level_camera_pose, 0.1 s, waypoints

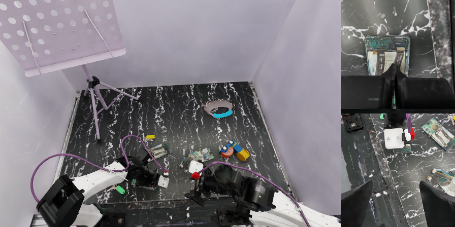R 51 766 189, -84 48 25, 30 3 95, 78. L -119 950 240, 47 87 -12, -24 -1 -97, 0. Camera 974, -2 83 56, 100 3 0
R513692297416548525530503595078 L470737310547587488476499403000

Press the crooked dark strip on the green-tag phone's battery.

R513692297415548524529502596077 L470732311552585493476506403000
